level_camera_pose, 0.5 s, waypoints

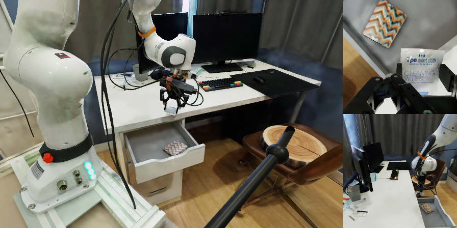R -1 473 820, -19 98 -4, -95 -18 25, 57. Camera 523, 0 52 86, 100 0 0
R500618455481598496405482525057

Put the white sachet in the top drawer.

R478628427470595504418472550017
